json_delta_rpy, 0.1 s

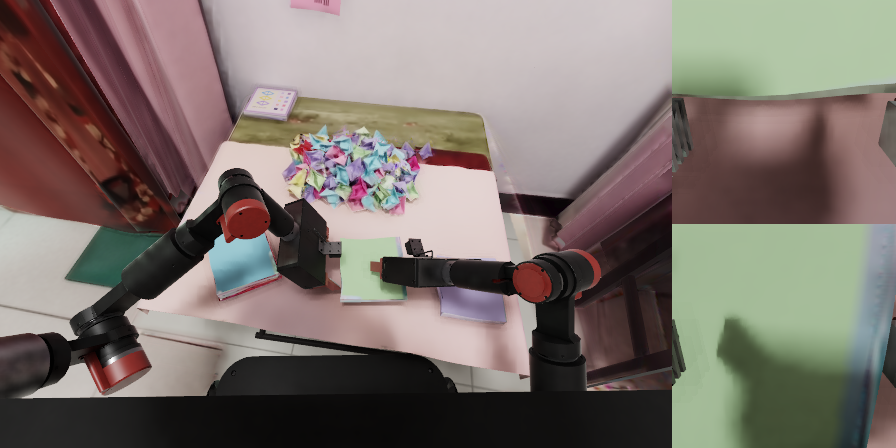R 404 -122 92, 46 42 -78, 18 -91 -38, 70. L 413 -5 66, -2 -47 -88, -100 2 1, 70. Base. Head 0 56. Camera 111 -3 673, 57 -1 -82, -1 -100 0

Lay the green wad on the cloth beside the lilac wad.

{"right": {"position": {"x": -3.4, "y": -18.8, "z": -6.8}, "rotation": {"roll": -1.0, "pitch": 0.4, "yaw": -2.2}}, "left": {"position": {"x": -1.5, "y": -19.6, "z": -5.4}, "rotation": {"roll": -0.2, "pitch": 0.2, "yaw": -1.3}}}
